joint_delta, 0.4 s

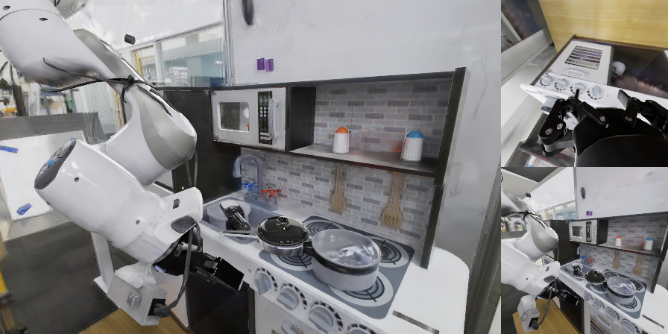R joints 47 48 -54 -141 153 150 -138, 468 -193 70, 57 -25 -78, 7 96 -26, 88. Camera 196 -467 405, 75 60 -27, 62 -78 -2

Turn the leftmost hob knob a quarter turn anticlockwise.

done
